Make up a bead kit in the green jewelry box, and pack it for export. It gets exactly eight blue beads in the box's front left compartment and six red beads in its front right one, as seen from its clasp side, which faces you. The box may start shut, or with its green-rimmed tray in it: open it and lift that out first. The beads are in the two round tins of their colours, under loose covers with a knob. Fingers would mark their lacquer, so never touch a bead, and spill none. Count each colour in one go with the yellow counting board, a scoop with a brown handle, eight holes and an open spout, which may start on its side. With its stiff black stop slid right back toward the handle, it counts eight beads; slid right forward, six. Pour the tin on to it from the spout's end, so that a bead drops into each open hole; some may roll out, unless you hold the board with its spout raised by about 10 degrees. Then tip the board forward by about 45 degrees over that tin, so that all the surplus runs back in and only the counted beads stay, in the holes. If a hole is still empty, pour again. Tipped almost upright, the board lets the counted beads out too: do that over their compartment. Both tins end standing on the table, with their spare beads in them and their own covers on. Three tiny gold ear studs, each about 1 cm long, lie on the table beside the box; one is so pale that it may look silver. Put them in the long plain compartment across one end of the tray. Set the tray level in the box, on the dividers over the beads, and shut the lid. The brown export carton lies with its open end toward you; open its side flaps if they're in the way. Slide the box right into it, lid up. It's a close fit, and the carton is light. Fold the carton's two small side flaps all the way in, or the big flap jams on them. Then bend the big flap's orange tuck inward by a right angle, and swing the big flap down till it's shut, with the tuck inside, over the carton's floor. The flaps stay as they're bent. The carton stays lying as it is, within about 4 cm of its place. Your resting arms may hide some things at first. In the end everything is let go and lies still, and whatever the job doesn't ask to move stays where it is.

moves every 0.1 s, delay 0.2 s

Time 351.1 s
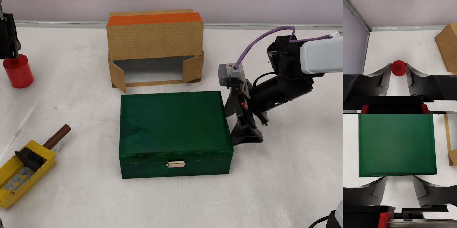C548 R531664387419559496493498600079 L402647441503540592600500497040

R483504491497495503500
R483504491497495503500
R483504492497495503500
R483504492497495503500
R483504492497495503500
R483504492497495503500
R483504492497495503500
R483504492497495503500
R483504492497495503500
R483504492497495503500
R483504492497495503500
R483504492497495503500
R483504492497495503500
R480504495498496503500
R477504498499497503500
R474504499499497502500
R471505499499497502500
R470505499499497502500
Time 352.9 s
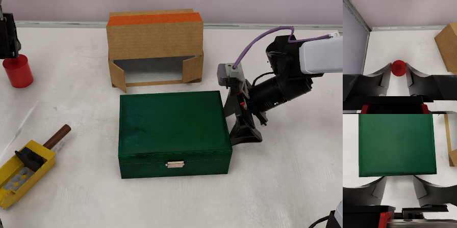C548 R531664387420559495493499600079 L402647441503540592600500497040

R471504499499497503500
R474504498498497503500
R477504496498497504500
R480504495498496504500
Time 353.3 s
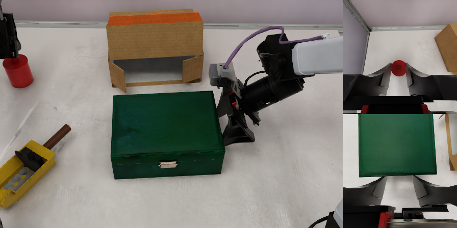C548 R527664387420560495493499600079 L402647441503540592600500497040

R482504493498495504500
R483504493498495503500
R483504493498495503500
R487502490497494504500
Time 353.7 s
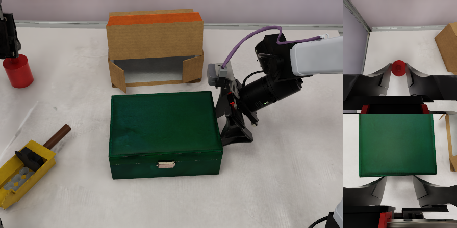C548 R526664386420560495493499600079 L402647441503540592600500497040

R491500486496492505500
R498498487496492505500
R504495489495493506500
R504495492494495505500
R505495499496496504500
R506496506499498502500
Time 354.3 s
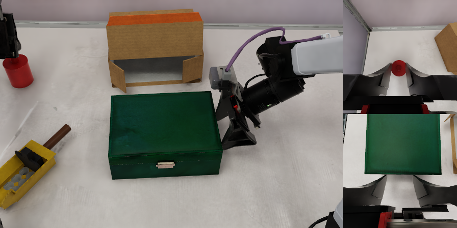C548 R527663383419558490488501599079 L402647441503540592600500497040

R507496509
R507497509
R505498509
R502500511501500501500
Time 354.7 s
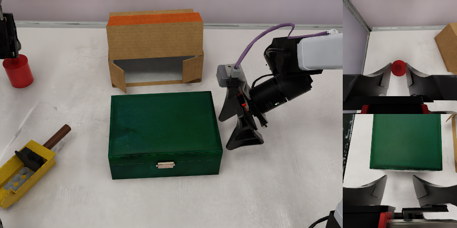C548 R530662383418557487486502599079 L402647441503540592600500497040

R501501512501501500500
R500501515502502500500
R500501515
R500501515
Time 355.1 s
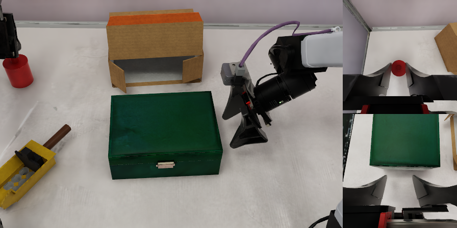C548 R532661383418557488487502599079 L402647441503540592600500497040

R499501514
R498501514
R498501513
R498501513
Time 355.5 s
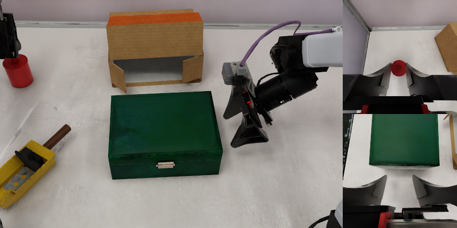C548 R532661384418557488487502599079 L402647441503540592600500497040

R498501512
R499501507
R499501503
hold
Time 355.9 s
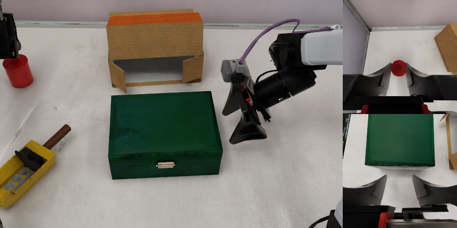C548 R532661386418557489487500599079 L402647441503540592600500497040

hold
hold
hold
R503497496499499500500 L500499498498500499500
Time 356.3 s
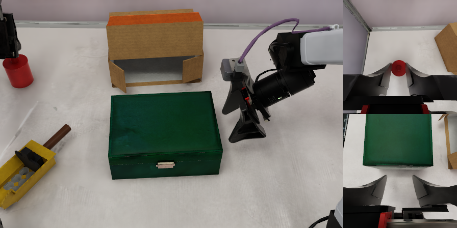C548 R532661387418556490488500599079 L402647441503540592600500497040

R507493492498498500500 L501498495496500499500
R510488494497498502500 L500491495495498498500
R513483496497499503500 L498481496496496498500
R514483510496503505494 L500475495499493498500
R513485521494507506494 L502473491501491498500
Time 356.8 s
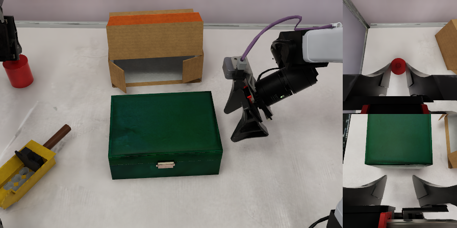C548 R534659388418557490489501599079 L402649440503545589600498498040

R512488529492510507495 L505476488501490498500
R510489533494510507490 L515482483501489498489
R508489534495510507490 L521490477501487497489
R507488536497509507493 L525495472501486496491
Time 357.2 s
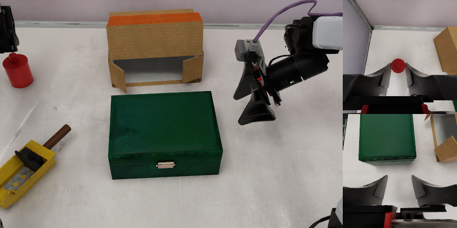C548 R538656397416554495496502600073 L403642439498543590600498503039

R504489528498507506500 L519494478502488497500
R504490531499508506489 L517494479502487497492
R503489534500508506489 L519497477500486498493
R504488543501509507492 L525504472498485497495
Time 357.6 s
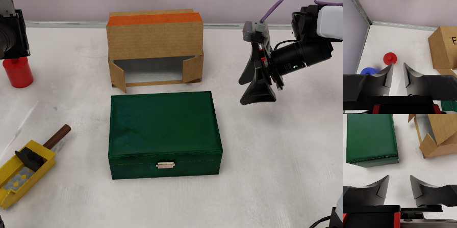C548 R541654408414550502504503600063 L412641432492543590599496510028

R503489537501508506500 L521504476498488498500
R502490537501509506491 L520504477498487498491
R500489537501509506491 L519506477498485498491
R499486545502510506493 L524507474498484498493
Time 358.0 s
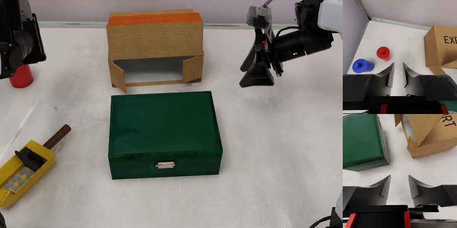C548 R542652419413547510513503599053 L422640426487543589598495517021

R500488538503508506500 L520506478498487498500
R498488539503509505489 L520506481499486498494
R497488540502509505489 L519507483499485498494
R495486549503511505492 L526508483499484499500
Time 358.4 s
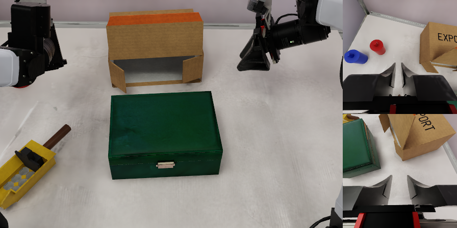C548 R542650430412544518521502598044 L433641421481544588597493524013

R496488540503509504500 L522508486499488499500
R493489539503510504494 L520509489499487500494
R492489541503511503494 L521508492499486500494
R490487550505513502500 L527508492500485500500
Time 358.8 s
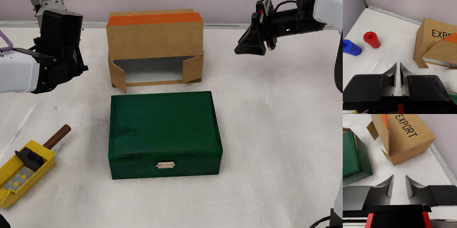C548 R542647442412539527531503595034 L444643416476545586595491531002

R490490542505511501500 L524506493500488500500
R486490541504513501500 L522508492500487500500
R484489543504514501500 L520509494499486501500
R483486551505517501500 L527509495500486501500
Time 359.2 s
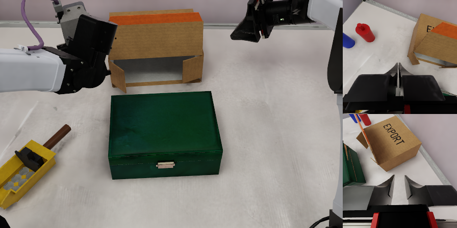C548 R540645453414536536540503591030 L455645415471546584592490537000

R486488543505514501500 L522509494499489502500
R484489538505513501500 L521511494499489502500
R483489535504512502500 L520511497499488502500
R480487539505513502500 L527510501500488503500
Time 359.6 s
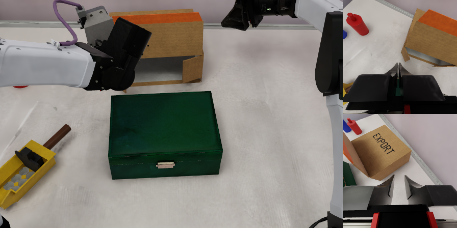C548 R535643463418534545549503587030 L466647414468547582590488542000

R484489530505510502500 L518510499500490504500
R478491525505509501500 L518511498499492504500
R474492522506508501500 L515509501500493504500
R479490520507507500500 L510504504501493504500
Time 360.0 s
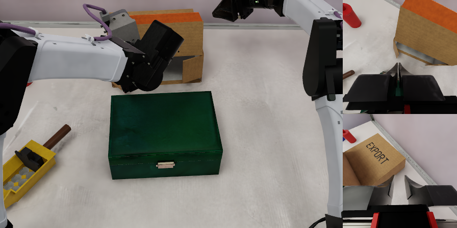C548 R530642471421532552556504583030 L478650415464548580587487547000

R474494513506505500500 L505503504500496503500
R474498507505503499500 L499502500499499504500
R478497507505503499500 L496498502500500503500
R478497507506503499500 L497498501
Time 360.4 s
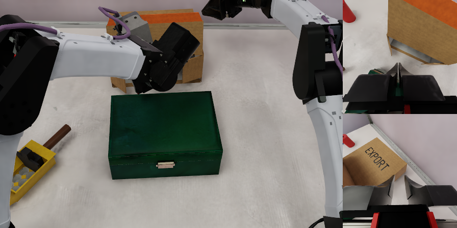C548 R523642474422531554558504581030 L482652417463548579586485549000

R480496507506503499500 L498498501
R482493508506503500500 L497499500500500503500
R484493508506503500500 L496499499499500504500
R487493508506503500500 L496500499499500504500
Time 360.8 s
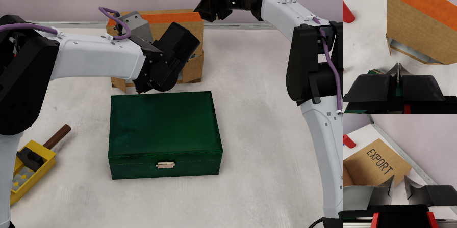C548 R517643473421531554557504582030 L483651418464548580586484549000

R490494506506502499500 L496500499499500503500
R491494504505501499500 L496500499499499503500
R491495502505499498500 L496500499
R491495501505499498500 L497500499
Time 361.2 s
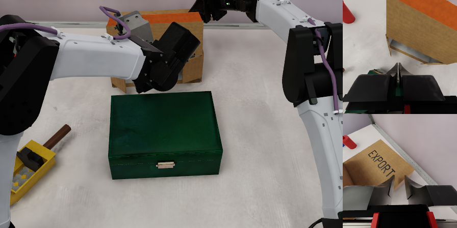C548 R514643473421531553557504582030 L483651418464548580586485548000

R492495501505499498500 L498499500
R492496501504499498500 L498499501
R493496501504499498500
R494496501504500498500
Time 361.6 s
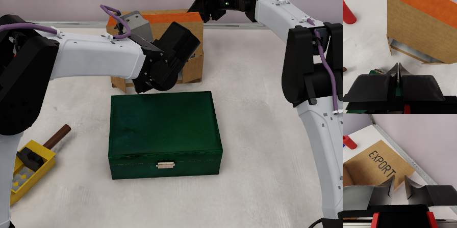C548 R514643473421531553557504582030 L482651417463548579587487548000

R494497501504500498500
R494497501504500498500
R494497501504500498500
R497497502504500499500
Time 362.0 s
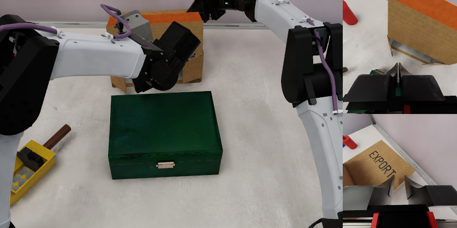C548 R513643472421531553556504583030 L482651417462548579586488549000

R500497503503501499500
R503497504503502500500
R504498504
R503499502
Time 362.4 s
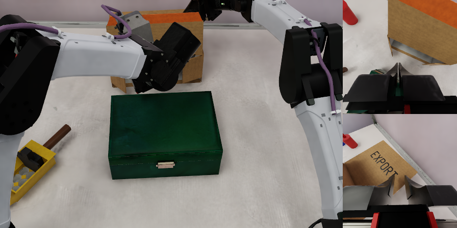C548 R511643472421530553556501583030 L482651417462548579586488549000

R503498501
R503496500
R502494500
R501494499
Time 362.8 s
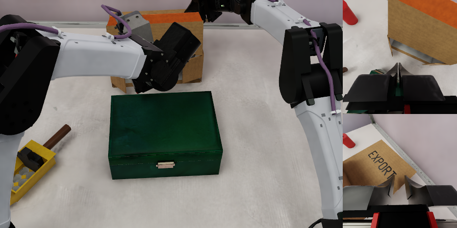C548 R511644473421530554556500583030 L482651417462548579586488549000

R500494499
R500494499
R500493499
R500493499
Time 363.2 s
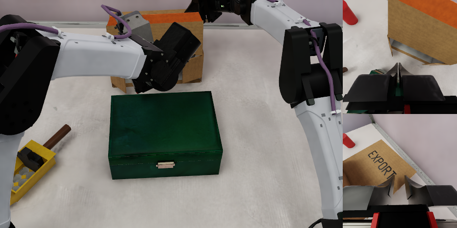C548 R511644473421530554556500583030 L482651417462548579586487549000

R499493501502499501500
R499493503504499501500
R499499503504499501500 L502502506500502499500
R498504503504499501500 L504506512500504498500
R498512502 L501510520500505498500
R498516501 L497515524500505499500
R499516501 L493518526499505500500
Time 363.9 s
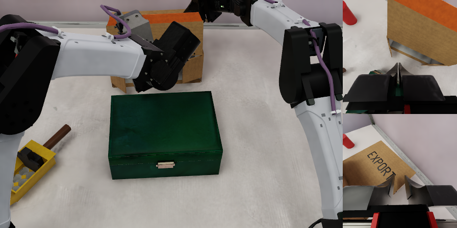C548 R511645473421528554556498583030 L482651419462547580586486549000

R499517500501499500500 L492520525498505500500
R499515500500499500500 L491518519497506501500
R499512499499499500500 L490515515496507501500
R499511498497499499500 L489510504495510502500
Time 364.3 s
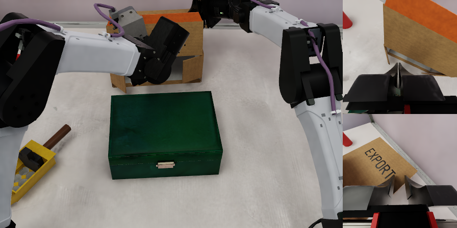C548 R511648473421528555556498583030 L478654428463546581586484549000

R500512497496499499500 L488508496494511503500
R500512497496499499500 L489505490494514504500
R500512497496500499500 L492493490496516503500
R500512497496500499500 L495483494500519503500
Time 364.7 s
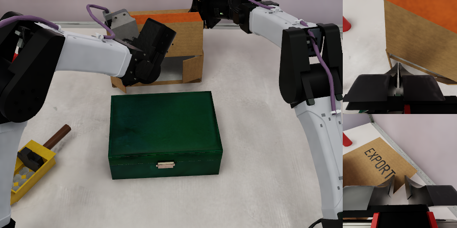C548 R511648473421527555556498583030 L473660429464549579588491546000

R500512497496499499500 L497480496501522504500
R501512497496500499500 L498484497502524505500
R500512497496500499500 L500487497501525505500
R500512497496499499500 L501488497502525504500
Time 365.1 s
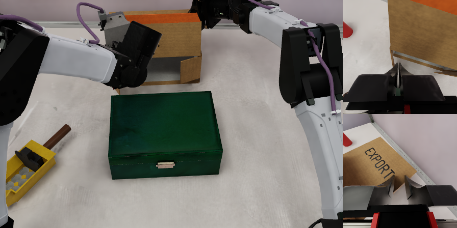C548 R511648473421527555556498583030 L470658426474550583594495533000

R500512497496500499500 L500487498503526502500
R501512497496500499500 L500487498504526501500
R500511497496500499500 L499486498504526500500
R501511497496500499500 L500486498505527500500
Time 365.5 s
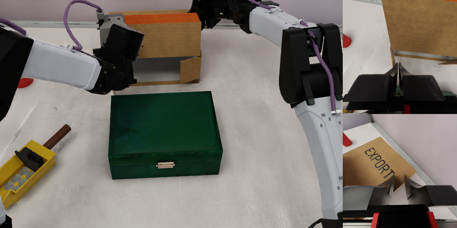C548 R511648473421527555556498583030 L467658425486550585599499517000

R501511497496500499500 L501486498505527500500
R500511497496500499500 L501486498505527500500
R500511497496500499500 L501486499505527500500
R500510498497500499500 L501487499505526500500
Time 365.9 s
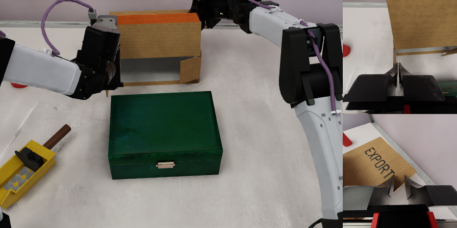C548 R511648473421528555556498583030 L463658424503551586600500497000

R501509498 L500487499506525500500
R501509499 L500490497504520500500
R501509499 L501493496503516500500
R500509499 L503493496502509499500
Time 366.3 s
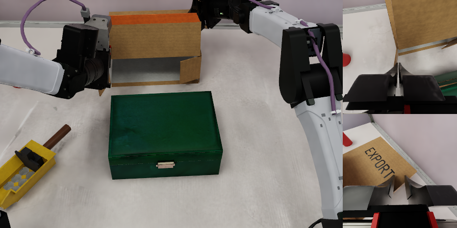C548 R511649473421528554556498583030 L460659425516552584598500481000

R500509499 L503494495502504499500
R500508499 L504492491500500499500
R501508499 L505490487498498499500
R501508499 L517485485499502500500
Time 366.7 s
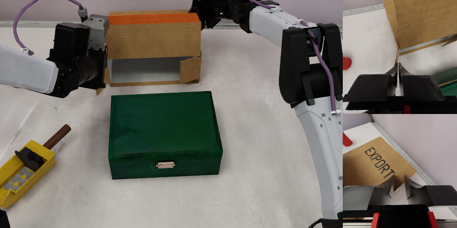C548 R511649473421528554556498583030 L459659425519552583598500478000

R501508499 L529479486501506500500
R500508499 L543476495505514498500
R500508499 L551475505507518496500
R500507499 L543477510508517496500
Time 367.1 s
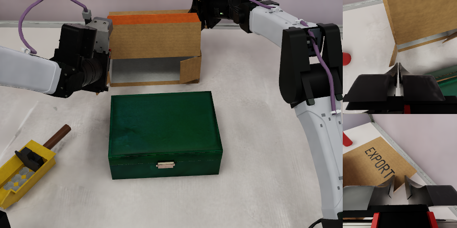C548 R511649473421528554556498583030 L463658421518556581597502477000

R501507499 L547483512508521496500
R501507499 L550490512508524497500
R501507499 L549492509508523497500
R500507499 L554487510511525496500
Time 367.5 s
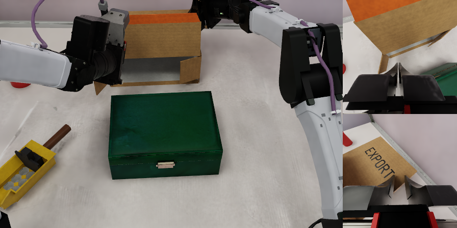C548 R511649473421528554556498583030 L473655425528552581594501467000

R500507499 L556482511513527495500
R500507499 L550479511513525495500
R501507499 L550482511513524495500
R501507499 L546486507512523496500
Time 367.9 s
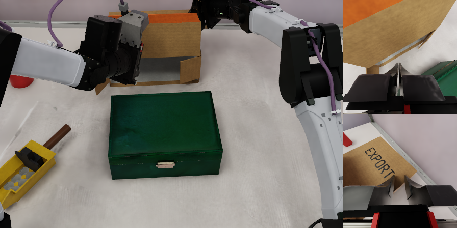C548 R511649473421528554556498583030 L484655428542548577587501451000

R501507499 L542487506511520496500
R500506499 L538490504510519497500
R500507499 L534490502509517497500
R500507499 L531489503508515497500
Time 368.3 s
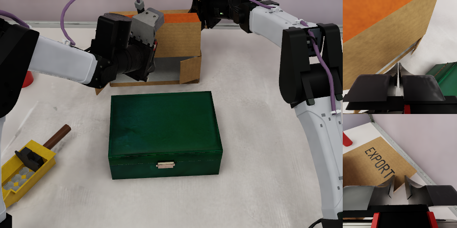C548 R511649473421528554556498583030 L492656431552544573581502441000

R500507499 L529489502508514497500
R500506499 L526489500507513497500
R500507499 L520491499505510497500
R501506499 L516493499504508498500
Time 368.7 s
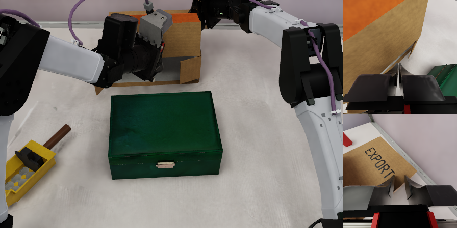C548 R511649473421528554556498583030 L496657433556542571577503436000

R501506499 L513495499502506498500
R501506499 L512497499501505498500
R500507499 L511496498501505498500
R500507499 L510497496501505498500
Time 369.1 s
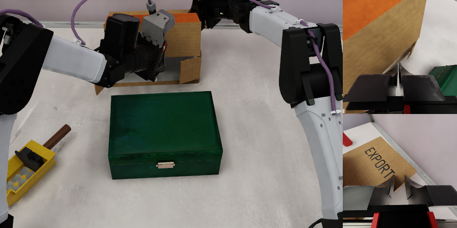C548 R511649473421528554556498583030 L497658434558542570576503435000

R500506499 L510496496502505498500
R500507499 L510495496502505498500
R501507499 L510495496502505498500
R501507499 L510496496502505498500
R501507499 L510495496502505498500
R500507499 L509495497502505498500
R500506499 L507496498502504499500
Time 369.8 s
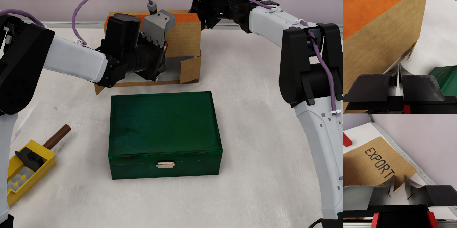C548 R511649473421528554556498583030 L498658433558542569576503435000

R500506499 L504497500
R500506499 L501498501
R501507499
R501506499
